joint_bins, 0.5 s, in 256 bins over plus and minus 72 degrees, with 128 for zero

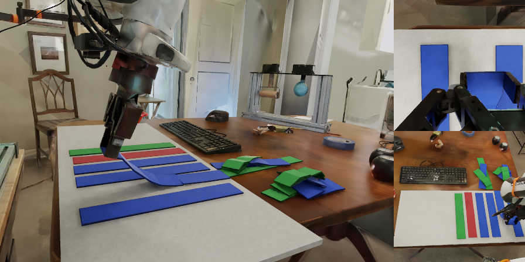R joints 7 -6 -36 -155 -16 133 -17, 276 -177 107, -31 2 -95, -1 100 3, 49. Camera 199 -654 249, 46 86 -22, 89 -46 5

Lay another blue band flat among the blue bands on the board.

126 139 126 121 131 144 123 105
